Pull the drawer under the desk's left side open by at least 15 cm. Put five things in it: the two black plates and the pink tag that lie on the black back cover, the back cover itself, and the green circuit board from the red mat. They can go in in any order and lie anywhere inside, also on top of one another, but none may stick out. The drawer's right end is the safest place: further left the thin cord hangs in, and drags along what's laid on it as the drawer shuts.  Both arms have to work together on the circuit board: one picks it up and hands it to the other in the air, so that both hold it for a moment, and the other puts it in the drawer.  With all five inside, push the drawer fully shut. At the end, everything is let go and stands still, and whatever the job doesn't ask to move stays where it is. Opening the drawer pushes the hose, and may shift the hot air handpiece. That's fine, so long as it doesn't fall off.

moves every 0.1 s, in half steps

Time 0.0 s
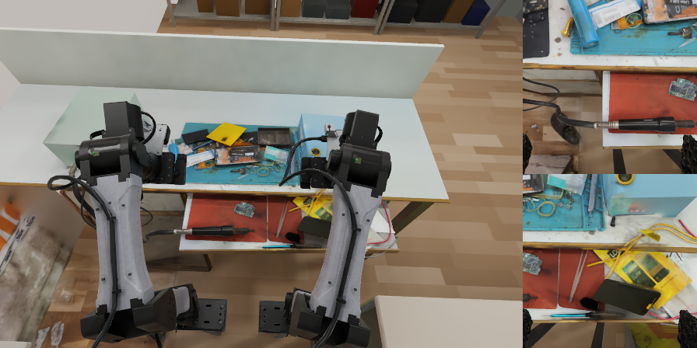C558 R540644339500587549600501498094 L443642344500588547600501498094

R477526502497504500500 L477526502508500500494
R452554504496508501500 L455552504516500499494
R421586505493512501500 L429580506528502498488
R410594509497522500500 L416580518544508500491
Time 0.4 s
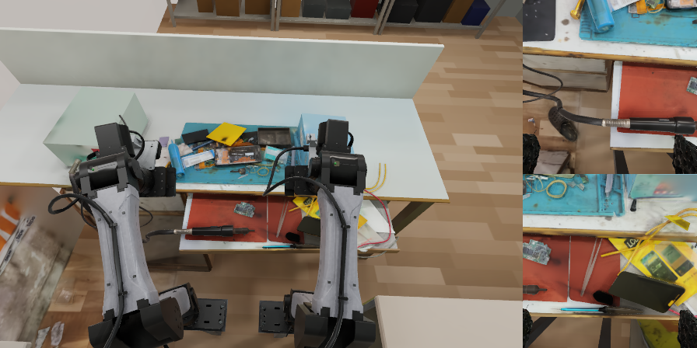C558 R530656338497591542600503500094 L434657341499589546600499504082

R410594515501530499500 L411578530555514504486
R414596522504536499500 L409574543561518507491
R417596528507538499495 L407570550565520508487
R414598531507540499495 L406564551566522513491
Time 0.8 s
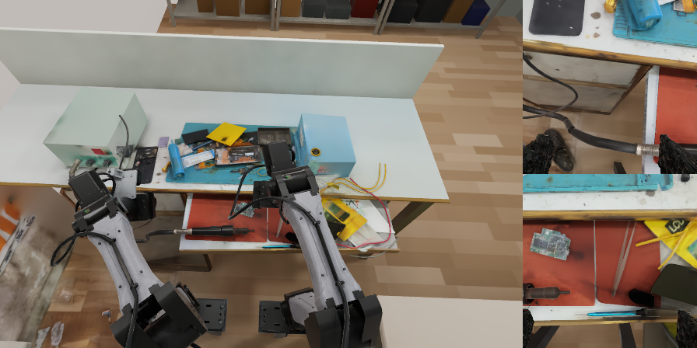C558 R512674337501593536600501494091 L419678340500579561600494507065

R411606533503540500500 L404562553567522514486
R407612532503538500500 L400568551565520514490
R412604529503536500500 L399570547563520515486
R415598526504534502500 L396566544566518518491
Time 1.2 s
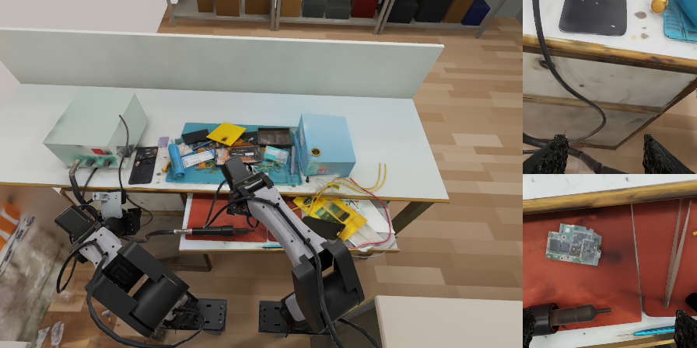C558 R496693339506595531598499483089 L403698343503564577599490505047

R433578524504532502500 L399556541563516521488
R447564519504528502500 L405548536561516522492
R474536513506520500500 L421526532554514523492
R491514511506514497500 L435512527549514523500
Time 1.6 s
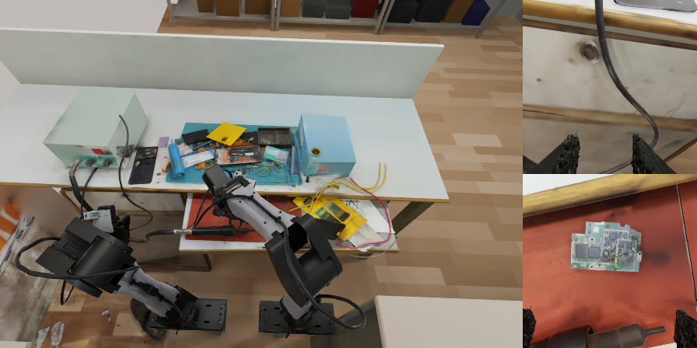C558 R486703341507595530596501473089 L390714345503548588599489503035

R503502506506510497500 L455482525537514523500
R507502502503508494500 L468466521527512521500
R508502500502506493500 L480460516521510516500
R509502498502504493500 L488468511515508511500
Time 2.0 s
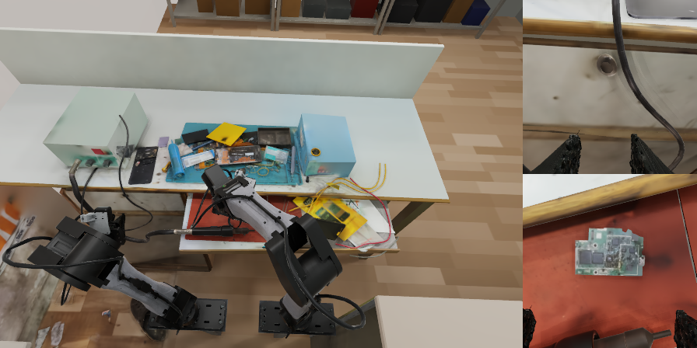C558 R486703342507594532596503471089 L387713347502540592600496500034

R506504497499502493500 L491476508511508506500
R506504497 L493480507510506505500
R506504497 L494484505508506503500
L499494501504504502500
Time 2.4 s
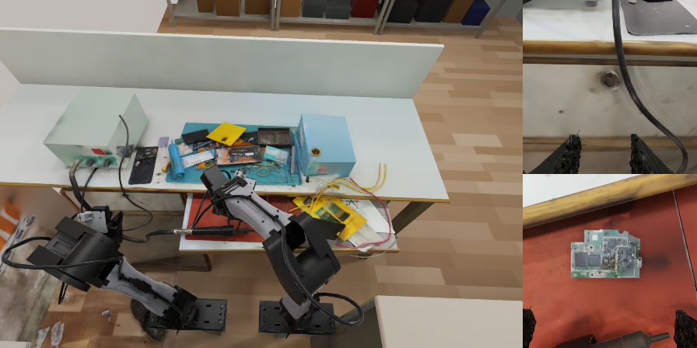C558 R487704343510594532595501470089 L386710348503536593600499497034

R501496499 L501500501
R501496499 L501504499
L501504499
L501504499
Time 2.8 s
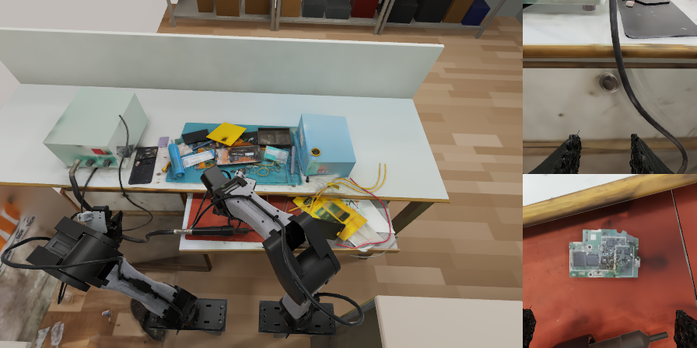C558 R487704342510594532595500470089 L386710348504535594600499496034

hold
hold
hold
hold
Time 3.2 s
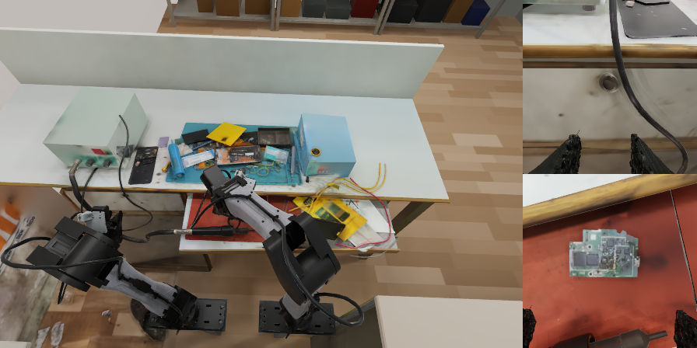C558 R487704342510594532595500470089 L386710348504535594600499496034

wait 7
R502526514 L502508526
R507550526 L504512548
R506562530 L499510558
R509562530 L497502565
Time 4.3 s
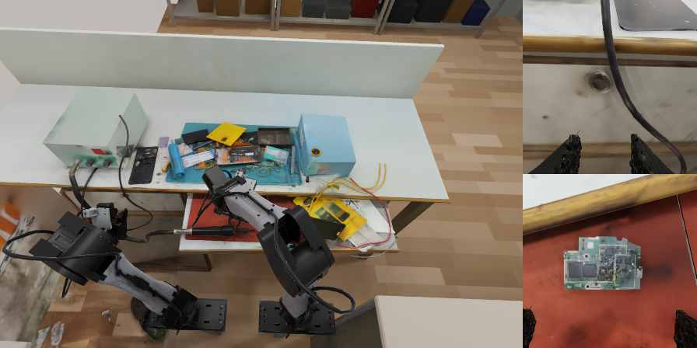C558 R488709345512594531595498469089 L388714353507537593600496494034

R506552524 L488492560504494507500
R503544521504498504500 L485492555504494507500
R502538517504498504500 L487492548505494506500
R502532511 L487490536505494506500
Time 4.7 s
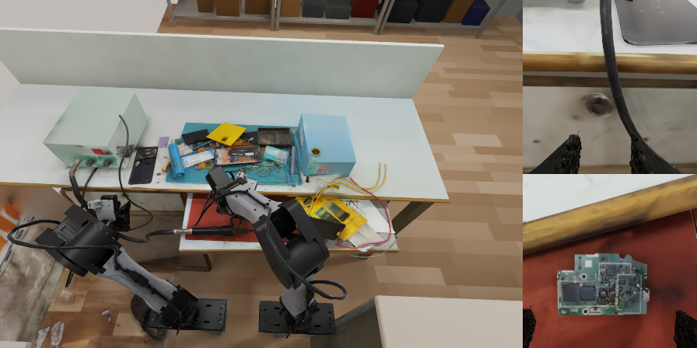C558 R488714348512594532595499469089 L388715359506537593600496495034

R502530509 L487488531505496506500
R504530507 L490486531504496507500
R507534505 L490486534504496507500
R507530502 L493488528504498507500
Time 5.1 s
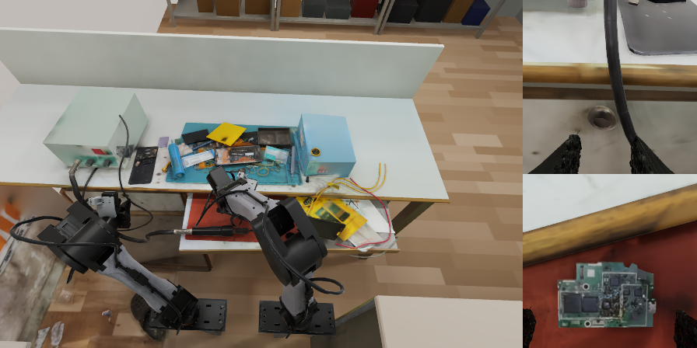C558 R488716349511594533595499469089 L387715362505537593600497496034

R506524500 L493490528504498504500
R504520499 L493490528504496504500
R504518499 L493490528505496506500
R506520497 L495488524505498506500
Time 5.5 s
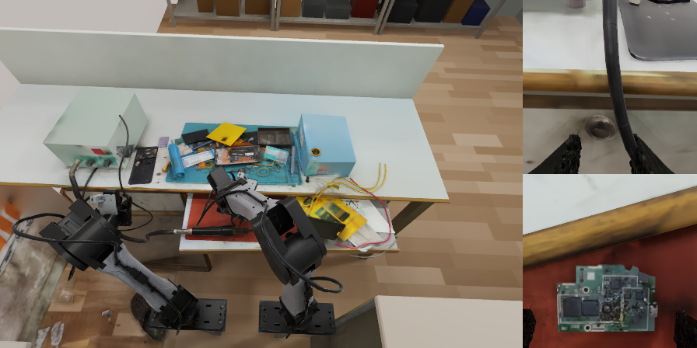C558 R488716349511594533595500469089 L388716364505537593600496496034

R504520496 L492486518505498506500
R504516496 L491484517504498507500
R499508499 L492486515504498507500
R499504501 L492486515504498507500
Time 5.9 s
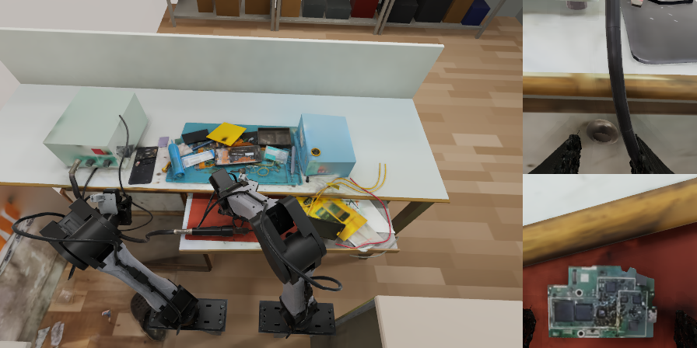C558 R489718349510594533595500470089 L387715365505537593600497496034

L495486513505498506500
L495490510504498504500
R502502496 L495490510504498504500
R500502497 L495490510504500507500
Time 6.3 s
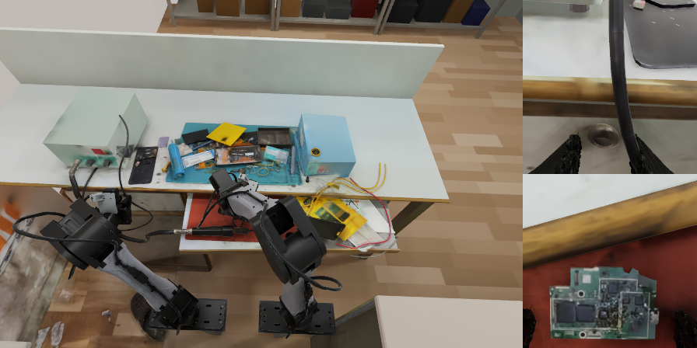C558 R489718349510594533595501470089 L387715365505537593600495497033

R502502496 L495490510504500507500
R502502496 L497490508504500507500
L497490508504500507500
L497490508504500507500
L497490508504500507500
L497490508504500507500
R501502499497500500483 L497490508504500507491
R501502499497500500483 L497490508502500509491
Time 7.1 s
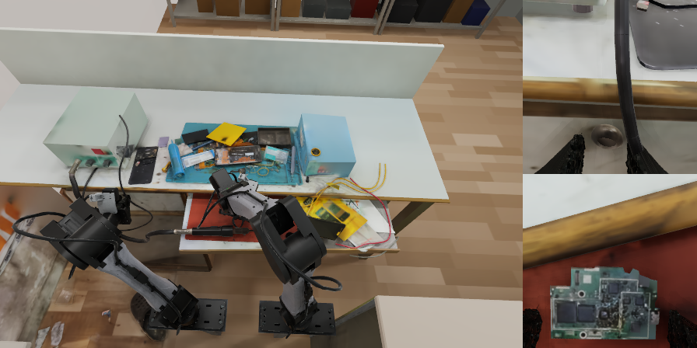C558 R489718349510594533595501470077 L386715365503537593600496498027

R501502499497500500480 L500490508504502507486
R500502497499500499488 L502492509504502504490
R500502497499500499482 L501490504503502506479
R500500500500500500500 L500500500500500500500
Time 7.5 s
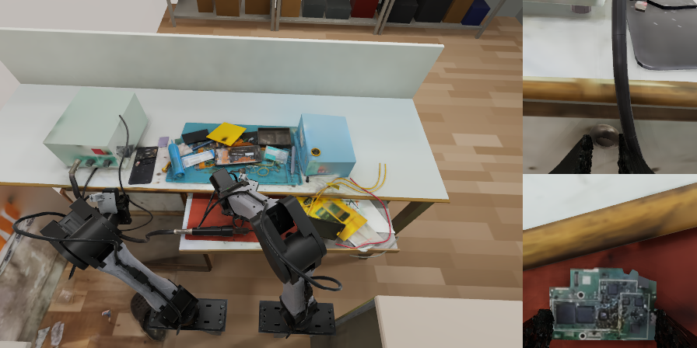C558 R489718349510594533595501470066 L387715365504536593600495498019

hold
L501500499
R500500500500500500514 L502498496500500500514
hold
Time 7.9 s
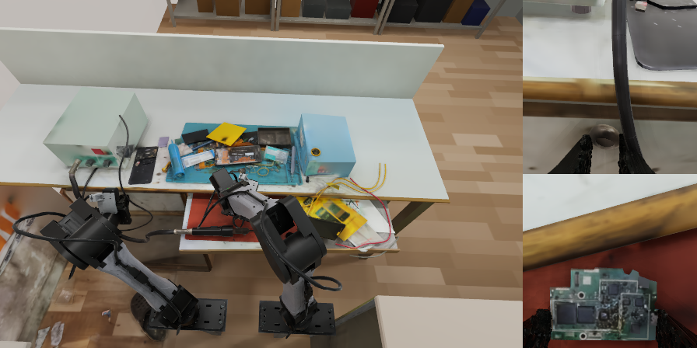C558 R489718350509594533595501470073 L387715365504536593600495498026

R500500500500500500496 L502498496500500500496
R501500499499500499471 L502500496500500500469
R501500499499500499477 L504500496499502499476
R500500497500500500484 L502502496499500499482
